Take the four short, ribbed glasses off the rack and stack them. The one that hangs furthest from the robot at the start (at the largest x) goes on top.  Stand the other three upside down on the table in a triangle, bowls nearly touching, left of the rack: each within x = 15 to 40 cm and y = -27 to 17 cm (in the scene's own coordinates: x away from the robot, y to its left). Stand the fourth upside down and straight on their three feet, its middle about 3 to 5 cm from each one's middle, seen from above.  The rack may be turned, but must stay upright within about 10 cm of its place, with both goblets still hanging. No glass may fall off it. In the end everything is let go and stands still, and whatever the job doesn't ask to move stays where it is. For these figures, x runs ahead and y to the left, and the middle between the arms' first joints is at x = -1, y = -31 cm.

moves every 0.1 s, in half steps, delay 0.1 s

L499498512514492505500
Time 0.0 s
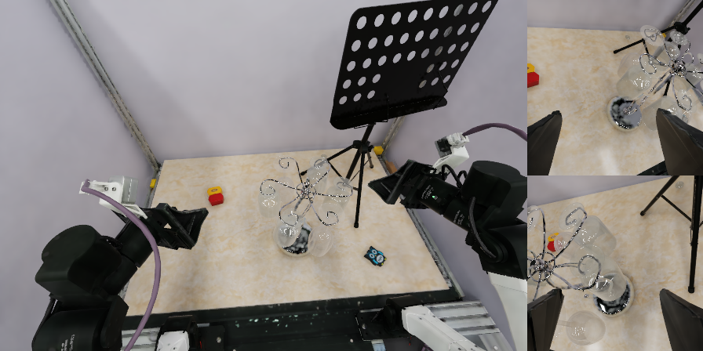C551 R573615338466531589589540521086 L459608314534514593588460474086

L498494526527484510500
L522504534541484513500
L533498537553480514500
L516480533550476508500
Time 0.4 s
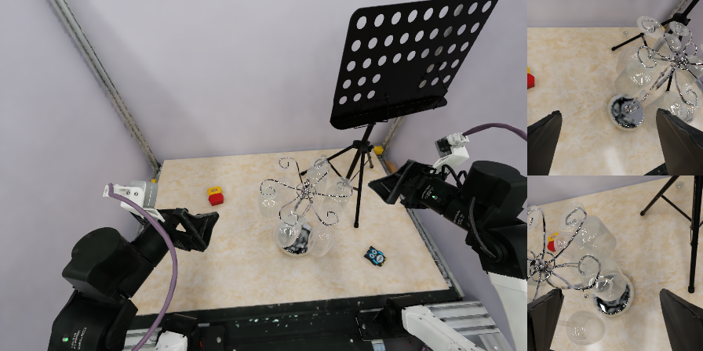C551 R573615338466531589589540521086 L466615316538512592588466468086

L510474531546472503500
L506470527542468497500
L529484514538478497500
L544498503530482498500
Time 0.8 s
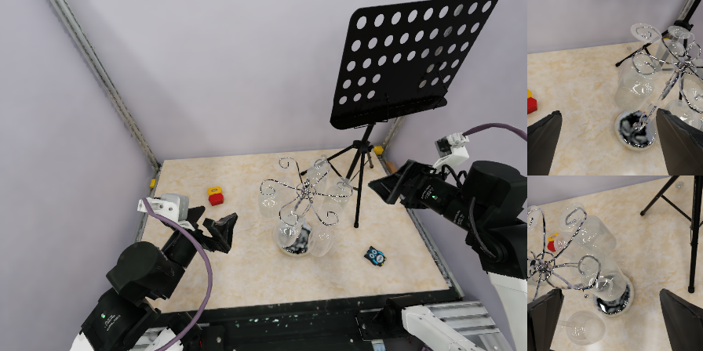C551 R573615338466531589589540521086 L475620319537500593590477464086

L536500505526478498500
L538504503522478498500
L526500504518480497500
L528506496516482497500
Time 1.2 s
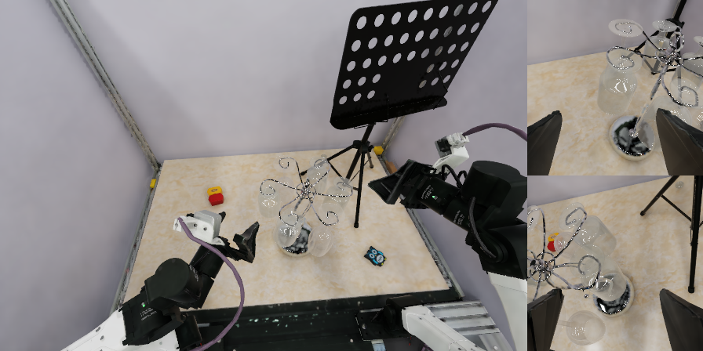C551 R573615338466531589589540521086 L486626318537493593591484463086

L531506488514482495500
L544514477514486495500
L536510481510488495500
L533514484510484497500
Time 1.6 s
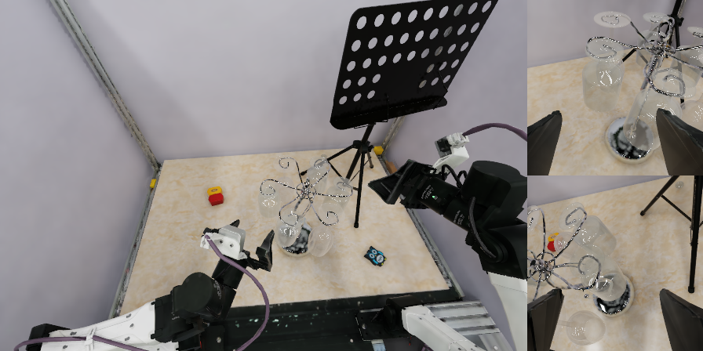C551 R573615338466531589589540521086 L495631315535490593593489464086

L529514484508484497500
L534516480508486497500
L534516480506490498500
L525510488504490498500
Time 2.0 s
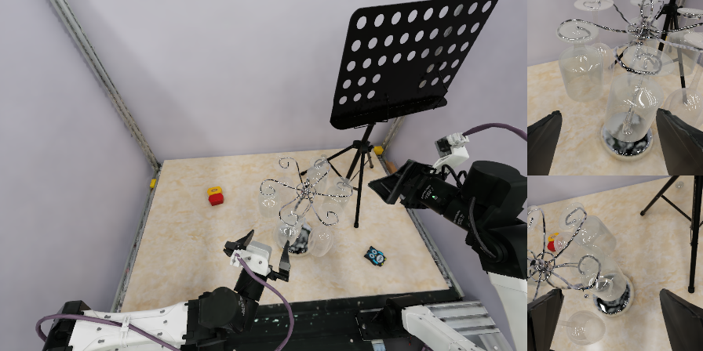C551 R573615338466531589589540521086 L504639311532489594594496467086

L517504491504494498500
L514502495504496498500
L512502495502498500500
L512504495502498502500
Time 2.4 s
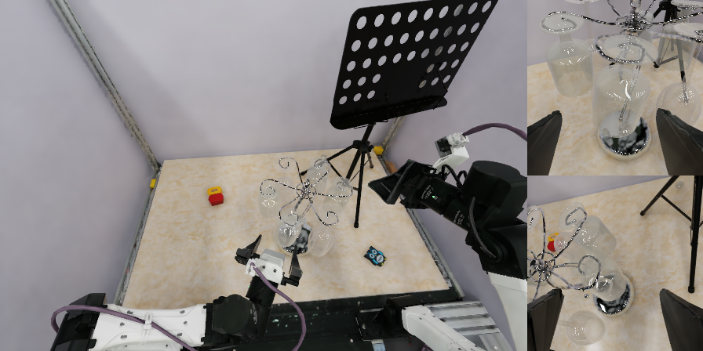C551 R573615338466531589589540521086 L507640310530488595595497470086

L510504495
L510502495502500502500
L512502497
L512500497502502502500
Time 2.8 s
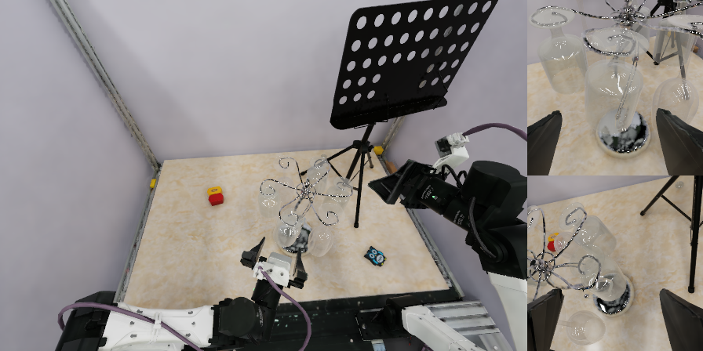C551 R573615338466531589589540521086 L509642309530489595595499470086

L508498497
L504494496
L500490498
L500490500
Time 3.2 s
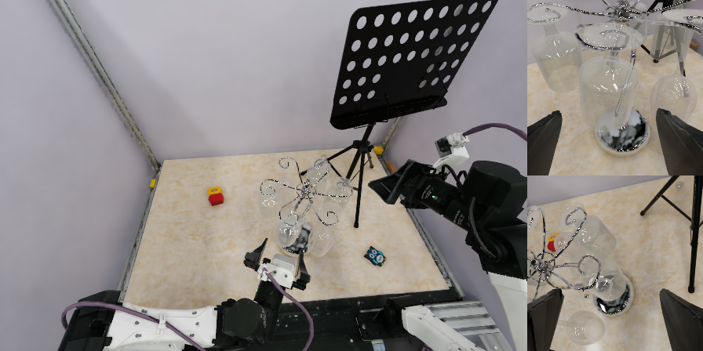C551 R573615338466531589589540521086 L511643309530489595595500469086

L500490500
L500490500
L500490500
L500492500
L500492500
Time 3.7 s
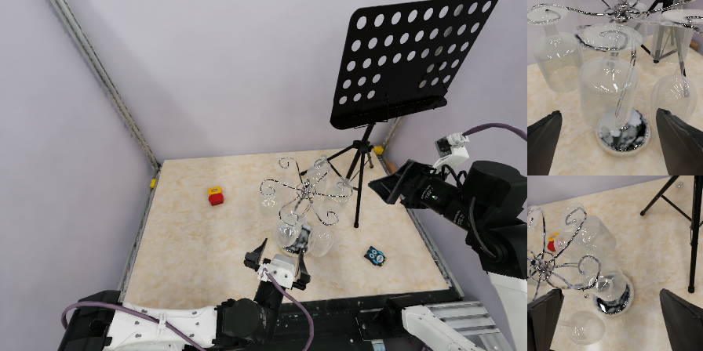C551 R573615338466531589589540521086 L510643309530489595595501470086

L500492500
L500494500
L502494498
L502494498
L500494500
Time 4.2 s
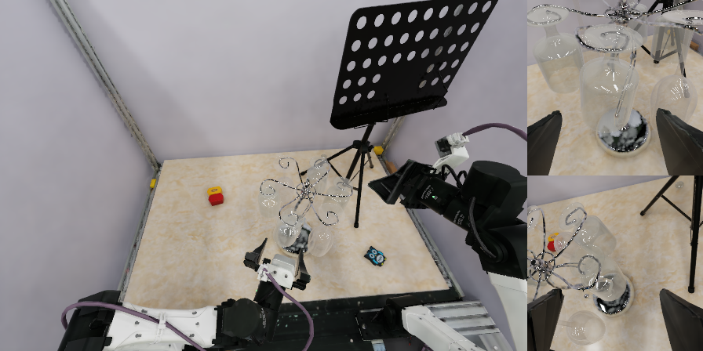C551 R573615338466531589589540521086 L510643309530489595595501470086

L500494500
L502496500
L502496500
L502496500
L500496500
L500496500
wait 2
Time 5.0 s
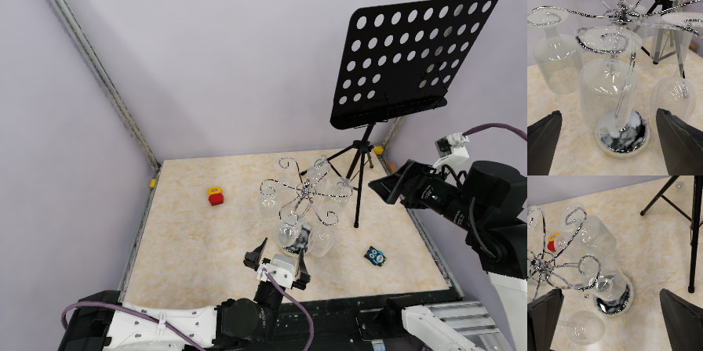C551 R573615338466531589589540521086 L510643309530488595595500469086

hold
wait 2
L499530508493502510500
L499560518487506519500
L510572531482506525500
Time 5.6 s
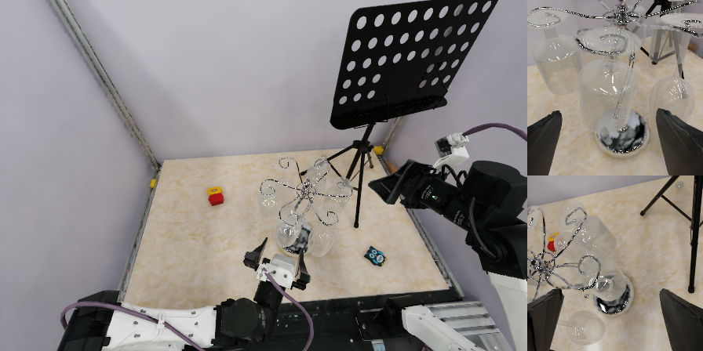C551 R573615338466531589589540521086 L511643309532489594595501468086

L517576543482504527500
L522562534484504523500
L524550532489504517500
L520538532491502511500
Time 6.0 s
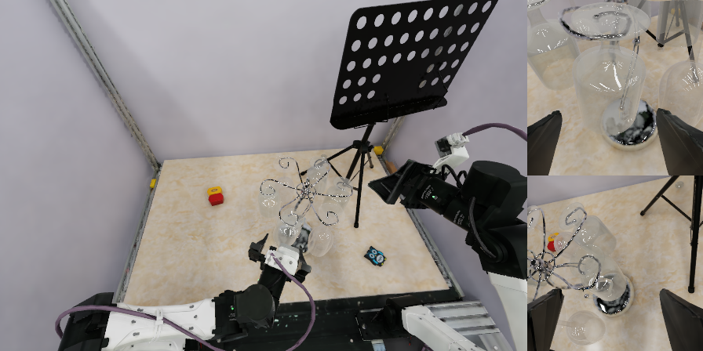C551 R573615338466531589589540521086 L511650314534498594594508467086

L513528535493500508500
L511522535496498504500
L508518523
L505518518498496502500
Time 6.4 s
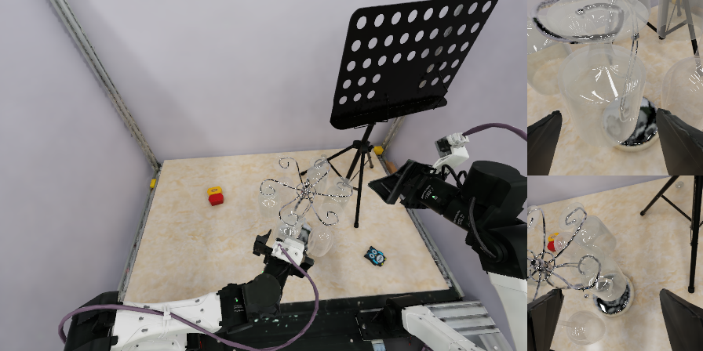C551 R573615338466531589589540521086 L513653319535502594593511465086

L501516518
L496514524500492502500
L494514526500490502500
L494512526500490502500
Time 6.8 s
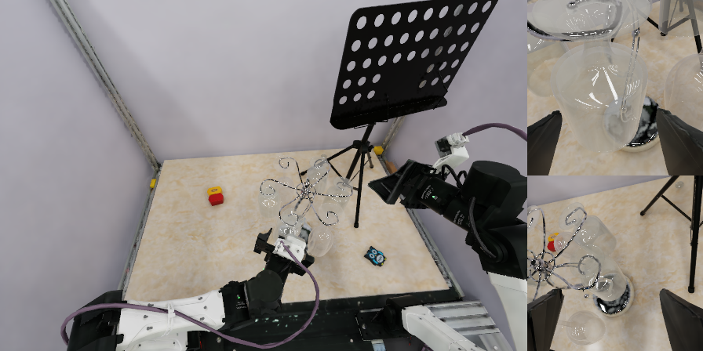C551 R573615338466531589589540521086 L513654320534503594593513466086

L497508520500492500500
L497502516502494498500
L497500512502494498500
L499502510502494498500
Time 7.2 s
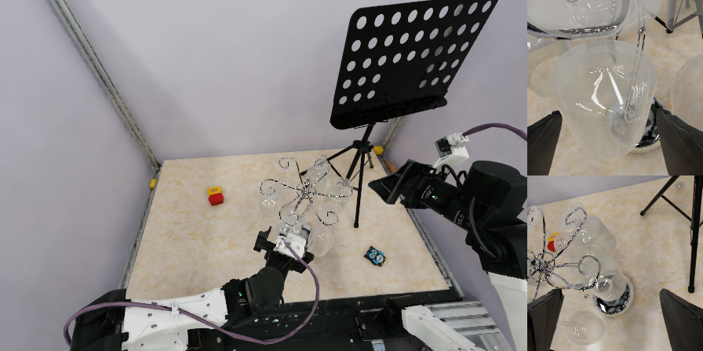C551 R573615338466531589589540521086 L513655322533504594593514467086

L497504510500494498500
L497504510500494500500
L495502510
L496498506
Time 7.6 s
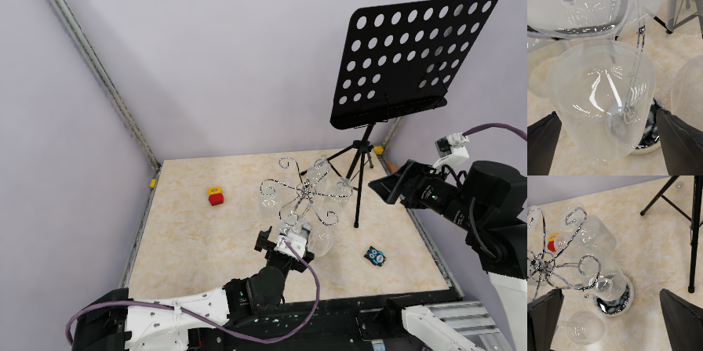C551 R573615338466531589589540521086 L513656323532504595594514467086

L496498504
L496498502
hold
hold
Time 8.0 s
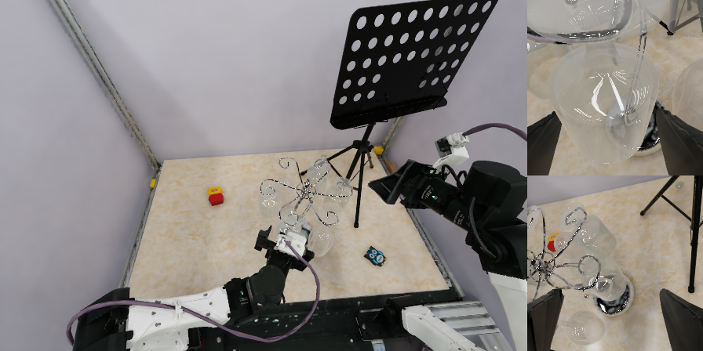C551 R573615338466531589589540521086 L513656323532503595594513468086

hold
hold
hold
hold
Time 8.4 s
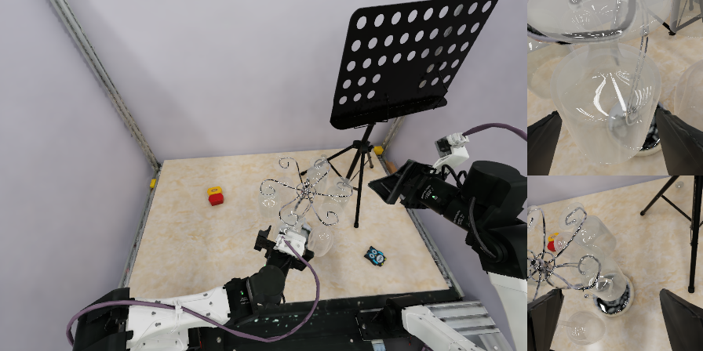C551 R573615338466531589589540521086 L513656323531503595594513469086

L500500500500500500466
L500500500500500500466
L500500500500500500474
L502500500500500500485
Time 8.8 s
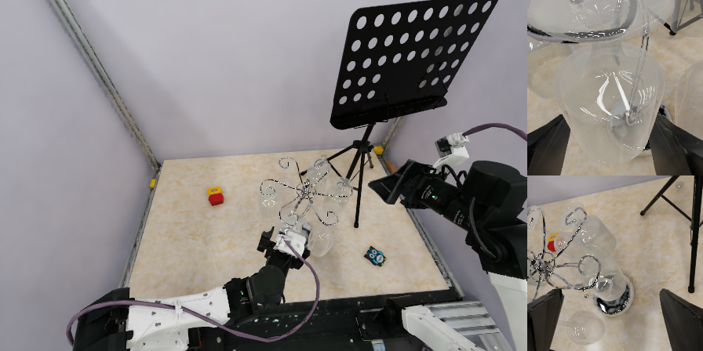C551 R573615338466531589589540521086 L513656323531503595594513469068

L502500500500500500485
L500500500500500500484
L500490498500500496490
L500478496
L499474492501500490490
L499468490501500486490
L497472488501500482490
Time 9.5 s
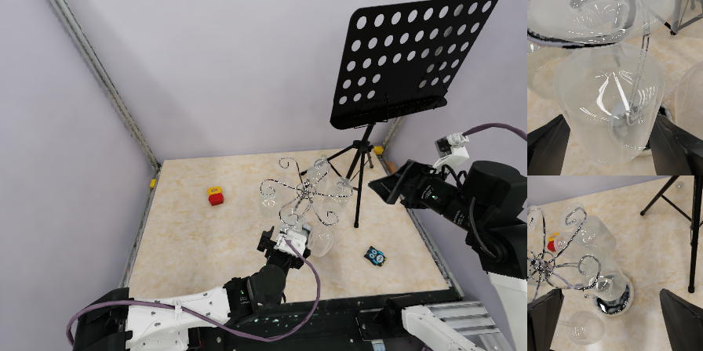C551 R573615338466531589589540521086 L513655324530504595594514470069

L495472486501500480490
L495474488501500480490
L495474490501502482490
L497478490501502482490
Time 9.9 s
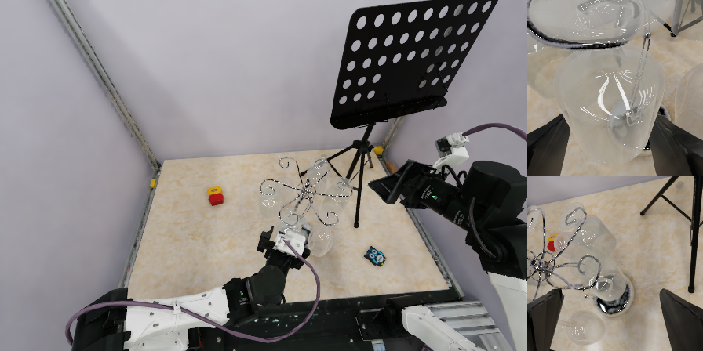C551 R573615338466531589589540521086 L512655323530503595595512470069

L497480492501502484490
L499480490501502484490
L496482494501500486490
L498490496501500490490
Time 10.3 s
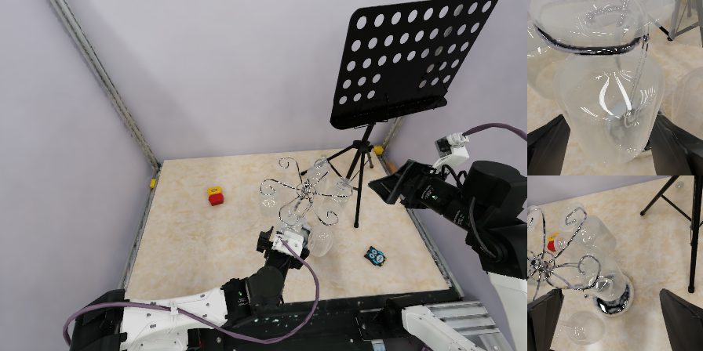C551 R573615338466531589589540521086 L512653322530502595595508470069

hold
L500508498
L500508498
L500508498
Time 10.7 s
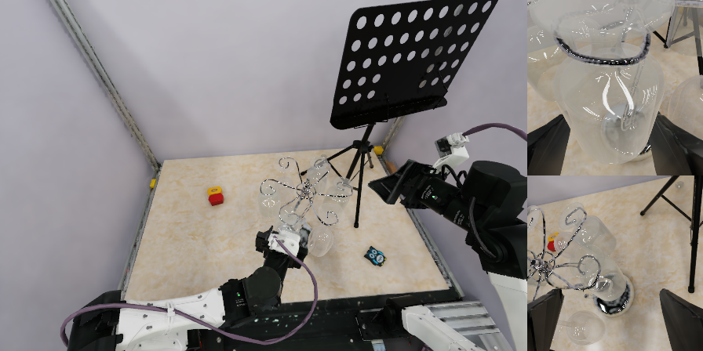C551 R573615338466531589589540521086 L512651322530500595595505470069

L500508500
L500506500
L500506500
L500506500
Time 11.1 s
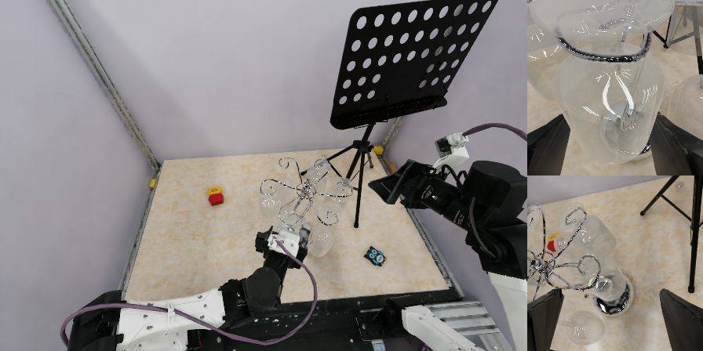C551 R573615338466531589589540521086 L512651322530500595595504470069

L500504500
L502504500
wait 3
L500504494500502504490
L499504488498502506490
L499504490498502506490
L497504492
L494498498
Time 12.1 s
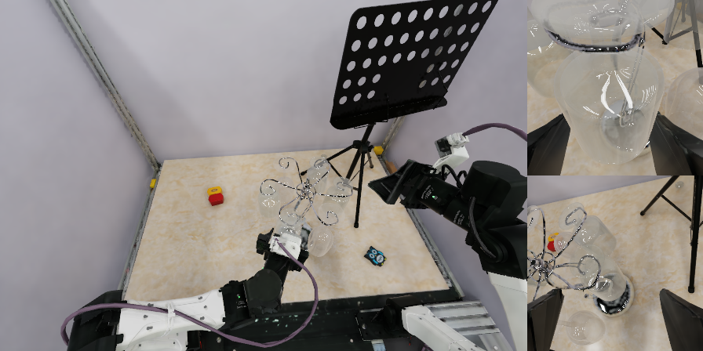C551 R573615338466531589589540521086 L513652321531501595595506469069

L494496500
L494496500
L494494500
L489492507
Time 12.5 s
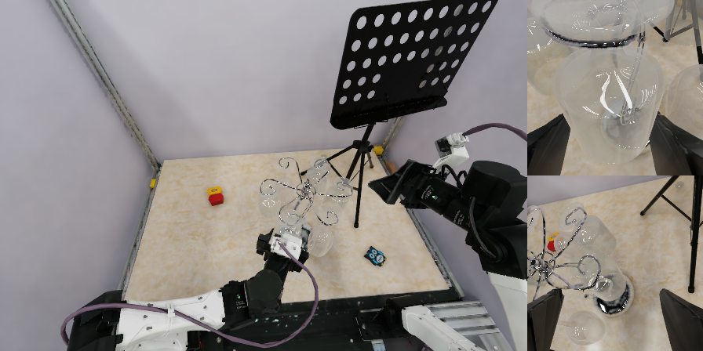C551 R573615338466531589589540521086 L513653321531502595595507469069

L487492513498498496490
L489492513
L489490515
L491488515498504496490
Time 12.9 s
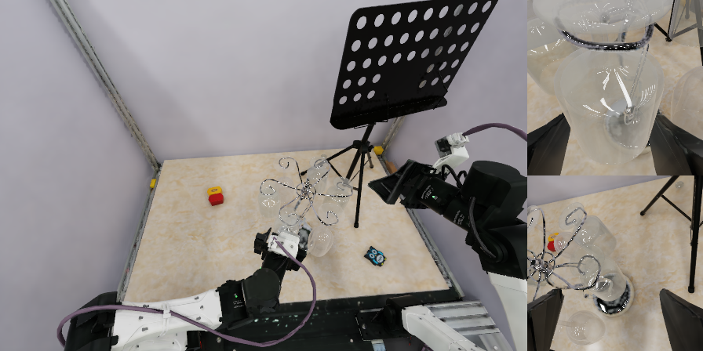C551 R573615338466531589589540521086 L511652321530502595595506470069

L489492515
L489496513498506498490
L493500510
L498502506
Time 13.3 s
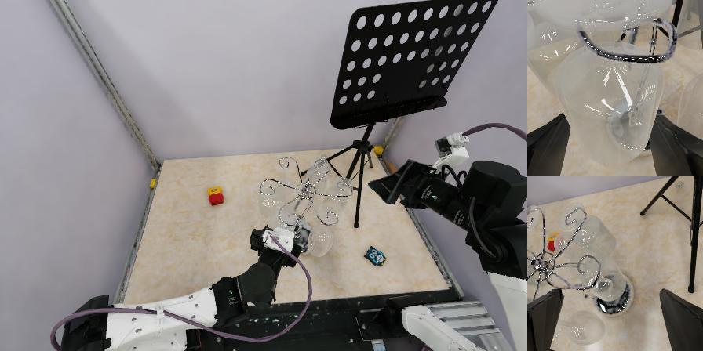C551 R573615338466531589589540521086 L509651323531503595595506469069

L500504506
L500504506
L498504506
L500504504
L500504504
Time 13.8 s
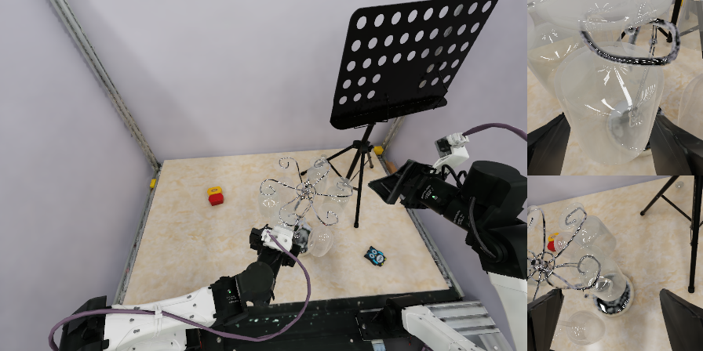C551 R573615338466531589589540521086 L509651323532503595595506468069

L500504502
hold
hold
L502496500
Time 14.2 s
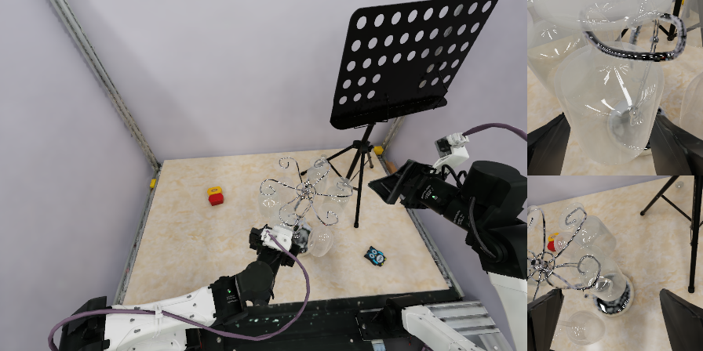C551 R573615338466531589589540521086 L508652324532504595595506468069

L502496500
L500494502
L500494502
L502490504502498498490
L504484506506498498490
L504486506506500498490
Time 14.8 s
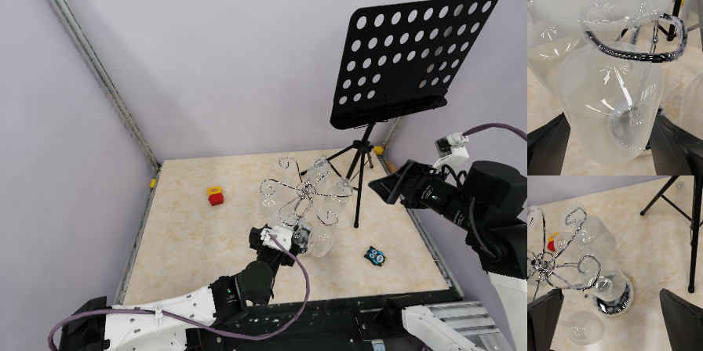C551 R573615338466531589589540521086 L508652324532503595594505468069

L504488506504502498490
L502494506
L500498506
L500498504
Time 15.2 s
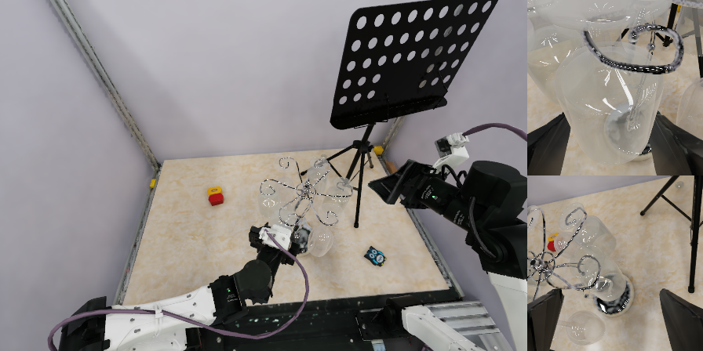C551 R573615338466531589589540521086 L509651324533502594594503467069

hold
hold
hold
L505498510500496500490
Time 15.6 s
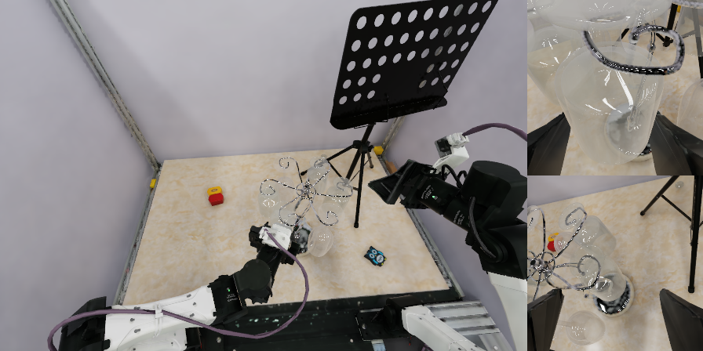C551 R573615338466531589589540521086 L509651325534502594594504466069

L509498515498494498490
L513496519496492498490
L517494511496492496490
L520486503495494492490
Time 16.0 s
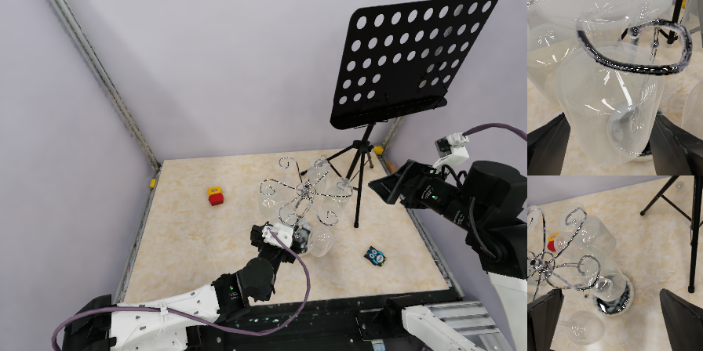C551 R573615338466531589589540521086 L510653326532503595595506468069

L516486499495494490490
L518492499493498489490
L518500501490502493490
L516502499490504495490
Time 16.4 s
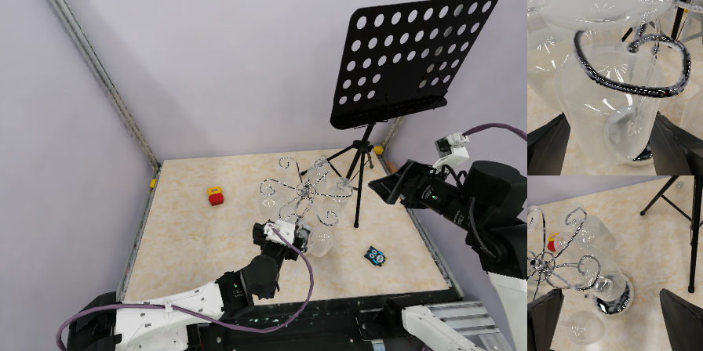C551 R573615338466531589589540521086 L511652327530503595595503470069

L516502497492504497490
L514500497494504498490
L512496499494504498490
L512496499494502498490
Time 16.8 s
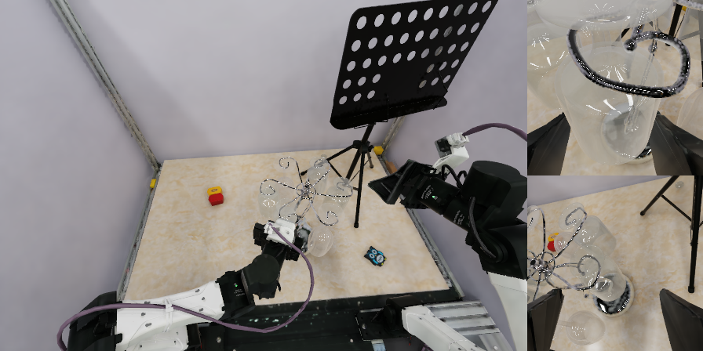C551 R573615338466531589589540521086 L511652327530504595595501470069

L512496499
L510496499
L506500498
L504506498
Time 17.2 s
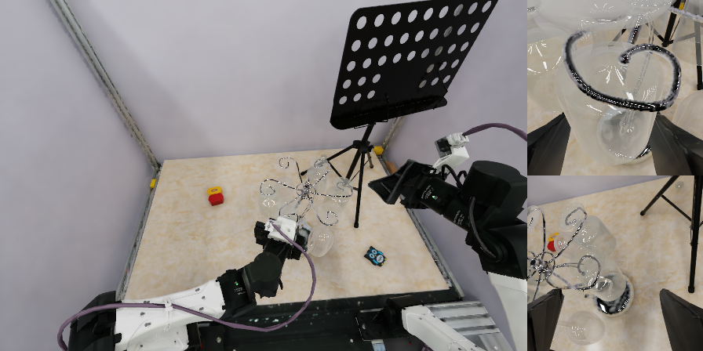C551 R573615338466531589589540521086 L513651327531505595595499469069

L502504498
hold
L502496498
L500494498
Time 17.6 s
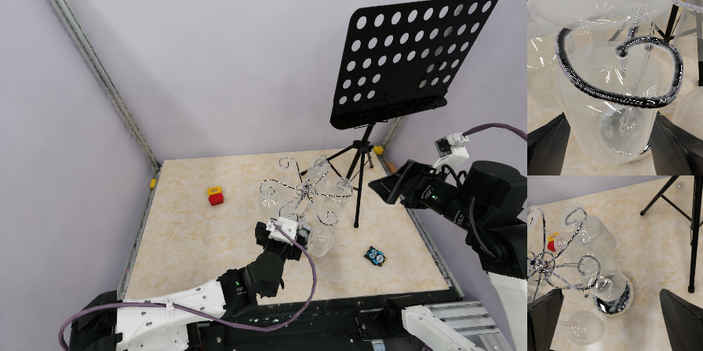C551 R573615338466531589589540521086 L513652327531507595595500469069

L500496500
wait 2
L514490505508502497490
L527484508514502495490
L532490504509500491490
L526498500501498490490
L514492495499498490490
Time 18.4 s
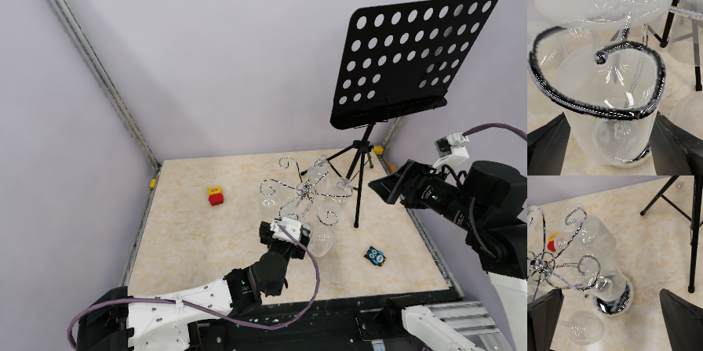C551 R573615338466531589589540521086 L516653328531505595595500469069

L504486498499496490490
L498490502501496492490
L496498502500496496490
L496500502
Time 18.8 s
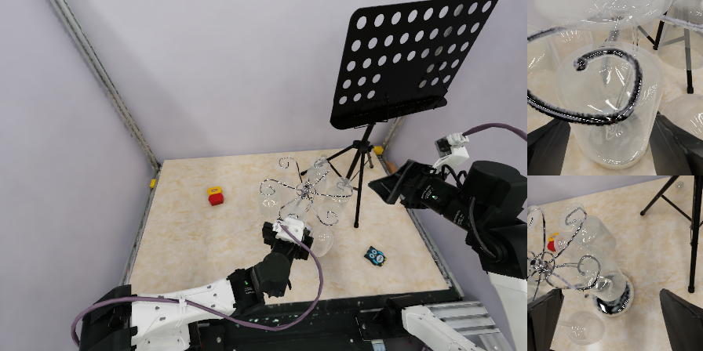C551 R573615338466531589589540521086 L518652327532504595595497468069

L496500502
L504496498502490494490
L514496497507484490490
L521496492509480493490
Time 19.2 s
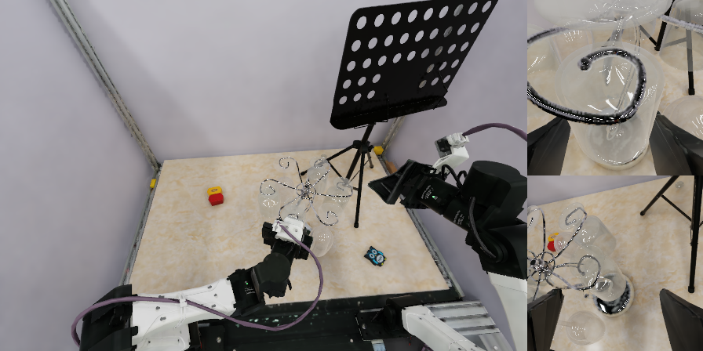C551 R573615338466531589589540521086 L518652327530503595595496470069

L519494489512478497490
L507488490512480505490
L497482492511482511490
L487480489509488515490
